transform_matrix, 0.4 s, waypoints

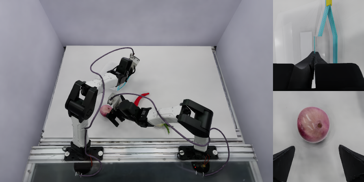R 210 146 73, 45 73 -51, 86 -52 1, 89. L 466 108 83, 74 -7 -67, -42 -83 -38, 1. Camera -170 29 967, 50 -1 -86, -1 -100 0
right matrix: 0.261 0.857 0.445 0.210 0.443 -0.516 0.733 0.146 0.858 0.006 -0.514 0.073; gripper: 0.089
left matrix: 0.531 -0.416 0.738 0.466 -0.556 -0.828 -0.067 0.108 0.639 -0.375 -0.671 0.083; gripper: 0.001

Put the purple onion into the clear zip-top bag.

right matrix: 0.261 0.858 0.441 0.232 0.447 -0.513 0.733 0.202 0.856 0.006 -0.518 0.033
left gripper: 0.000
